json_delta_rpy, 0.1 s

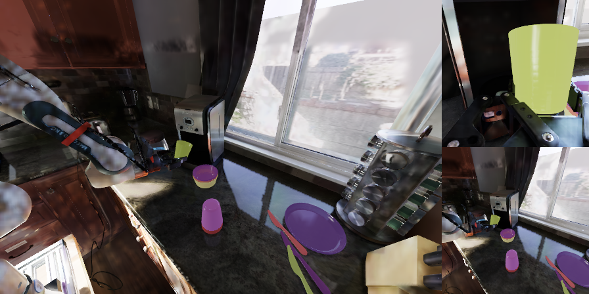R 560 129 122, 98 -15 -12, -16 -99 -4, 63. Camera 218 -415 504, 67 57 -48, 65 -76 0

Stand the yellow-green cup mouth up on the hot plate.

{"arm": {"position": {"x": 1.6, "y": 2.2, "z": -0.3}, "rotation": {"roll": -0.2, "pitch": 0.2, "yaw": 0.8}, "grip": 0.26}}
